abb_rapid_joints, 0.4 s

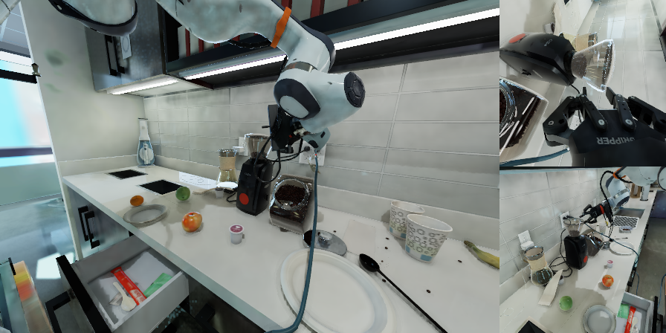R joints -2 30 -38 -100 91 97 -33, 697 -181 322, 63 69 -35, 23 27 94, 47. Camera 91 -410 355, 85 48 -21, 50 -86 4
MoveAbsJ [-1.7,29.6,-37.8,-99.7,91.2,97.2,-32.6], vmax, fine, tool0;
g_MoveTo 46.9;

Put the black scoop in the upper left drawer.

MoveAbsJ [-4.8,28.1,-39.5,-99.8,88.9,92.3,-32.1], vmax, fine, tool0;
g_MoveTo 46.4;
